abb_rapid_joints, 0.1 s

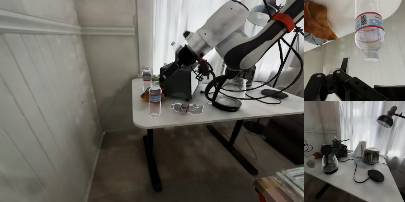R joints 19 19 23 -126 -54 186 38, 439 532 214, 36 57 -74, -83 55 2, 88. Camera -88 684 381, 87 -16 -46, -18 -98 0
MoveAbsJ [19.3,18.6,22.6,-125.6,-54.0,186.1,37.9], vmax, fine, tool0;
g_MoveTo 88.2;

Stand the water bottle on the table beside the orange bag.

MoveAbsJ [17.2,16.8,24.9,-128.5,-53.1,183.4,36.9], vmax, fine, tool0;
g_MoveTo 88.0;
